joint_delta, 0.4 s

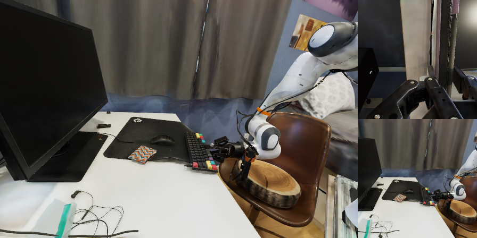R joints -47 56 18 -124 93 107 -90, 522 18 17, 65 76 -6, 4 5 100, 29. Camera 214 593 398, 62 -70 -36, -71 -69 12

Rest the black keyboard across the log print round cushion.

R457390480417487484537471
